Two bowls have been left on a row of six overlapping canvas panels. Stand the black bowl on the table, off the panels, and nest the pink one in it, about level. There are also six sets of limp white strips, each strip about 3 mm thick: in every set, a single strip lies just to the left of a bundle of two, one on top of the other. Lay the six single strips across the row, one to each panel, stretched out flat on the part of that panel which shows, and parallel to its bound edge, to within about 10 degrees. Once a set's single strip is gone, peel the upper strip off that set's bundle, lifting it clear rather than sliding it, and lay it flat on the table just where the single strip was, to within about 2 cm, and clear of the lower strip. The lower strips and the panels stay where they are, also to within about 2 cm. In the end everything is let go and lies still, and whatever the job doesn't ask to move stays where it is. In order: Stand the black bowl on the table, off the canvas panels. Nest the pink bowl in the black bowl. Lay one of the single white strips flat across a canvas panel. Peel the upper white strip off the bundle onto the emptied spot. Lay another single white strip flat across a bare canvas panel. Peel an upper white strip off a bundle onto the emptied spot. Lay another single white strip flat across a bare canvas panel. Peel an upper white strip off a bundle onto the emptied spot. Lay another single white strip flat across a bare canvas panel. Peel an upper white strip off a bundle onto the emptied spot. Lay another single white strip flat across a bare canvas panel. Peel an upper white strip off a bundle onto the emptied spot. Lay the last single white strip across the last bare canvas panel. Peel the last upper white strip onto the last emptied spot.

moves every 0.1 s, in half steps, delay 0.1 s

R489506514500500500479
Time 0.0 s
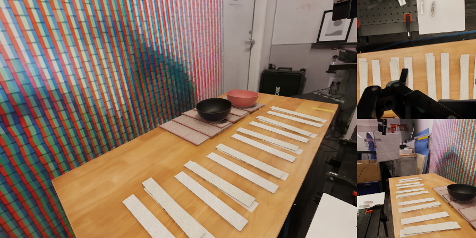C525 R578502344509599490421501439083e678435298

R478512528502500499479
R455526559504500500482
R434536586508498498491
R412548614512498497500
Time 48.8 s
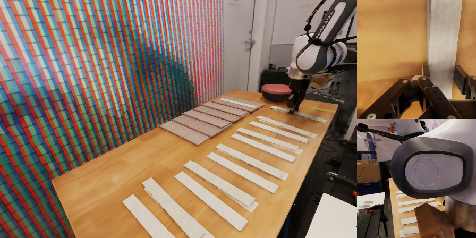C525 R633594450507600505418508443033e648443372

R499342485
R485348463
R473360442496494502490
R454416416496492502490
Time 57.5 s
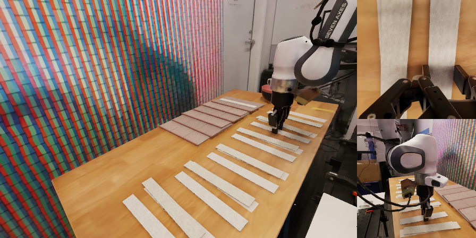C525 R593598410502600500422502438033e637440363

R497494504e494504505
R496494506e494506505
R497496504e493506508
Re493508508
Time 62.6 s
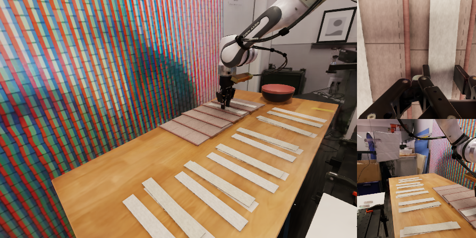C525 R554594473497600496424495435033e623475391

R501494502
R502496499
R503496496
R505498496
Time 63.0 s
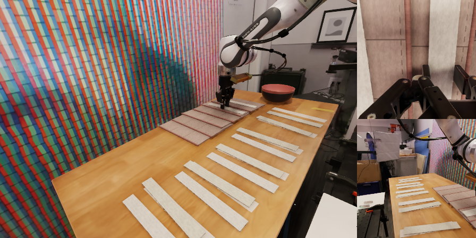C525 R554594474497600496424495435033e623475392

R505498496
R505498496
R503498496
R503498496
R503498496
R503498496
R502498495
R502498495
R503498496
R503498496
R503498496
R503498496
R503498496
R501498497
R501496497500500500517
R501494497500500500517
R503476496500500500517
R503458496500500500510
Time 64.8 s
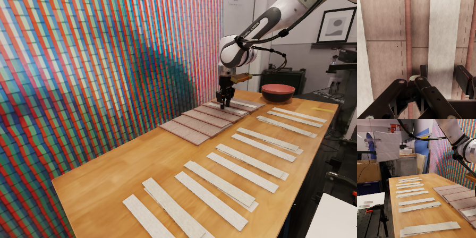C525 R554593474497600496424495435044e623475391

R527442472
R552432445
R588450406500504500500
R612468377502506499500
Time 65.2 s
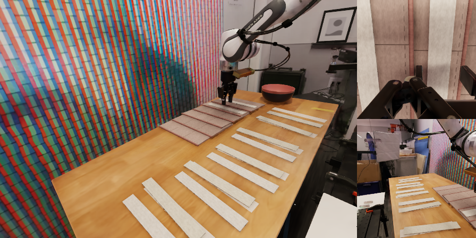C525 R558587471498600497424496435050e625468388

R629486356505508497500
R635494344505510497500
R634494342510512498500
R631490350512512497500
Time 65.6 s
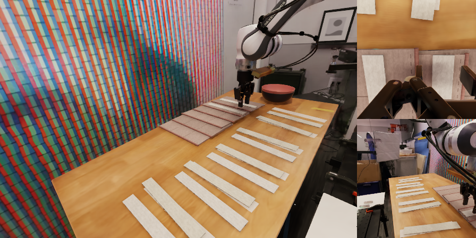C525 R578586450502600497422499437050e634450377

R620486369512512497500
R608484386514512496500
R589484407514512496500
R573486426513510499500
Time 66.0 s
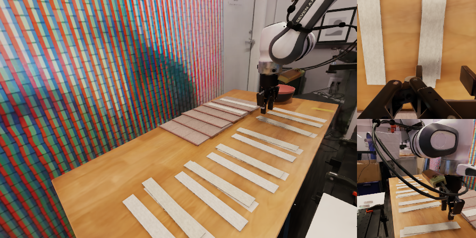C525 R596586431506600499419504441050e640439364

R552498447511508499500
R538510462510506502500
R518522483510504502500
R505530496509502505500
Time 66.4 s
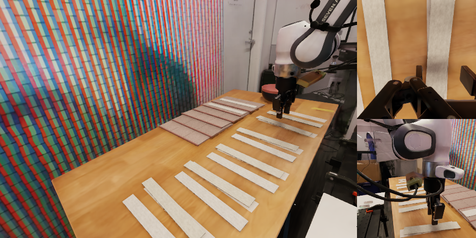C525 R605588421508600501418507444050e642436358

R493532508507502506500
R483534517505502506500
R479534521504502505500
R476534524504502505500
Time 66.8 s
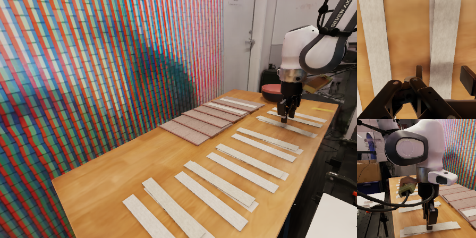C525 R607592419508600502418508444050e642436359

R474532525504502505500
R472530526504500505500
R473526528504500505500
R472522531504500505500
